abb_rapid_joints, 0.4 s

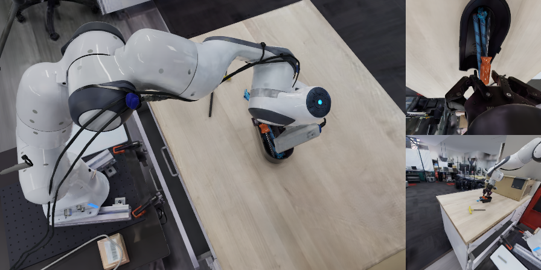R joints -5 27 -8 -102 31 117 -121, 627 -35 89, -1 42 -91, -100 0 2, 48. Camera 250 -436 1014, 16 41 -90, 93 -38 0
MoveAbsJ [-4.5,26.9,-8.0,-102.2,31.5,117.4,-120.7], vmax, fine, tool0;
g_MoveTo 48.0;

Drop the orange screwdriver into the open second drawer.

MoveAbsJ [-4.3,25.8,-7.6,-104.5,31.4,120.2,-120.8], vmax, fine, tool0;
g_MoveTo 48.3;
